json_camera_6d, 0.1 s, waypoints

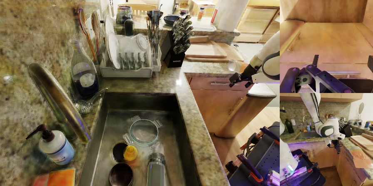R 576 -37 795, -2 58 82, -100 -3 0, 89. Camera 650, 3 -73 -68
{"arm": {"position": [0.576, -0.037, 0.795], "rotation": [-0.023, 0.817, -0.577, -1.000, -0.031, -0.004], "gripper": 0.089}}

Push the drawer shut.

{"done": true}
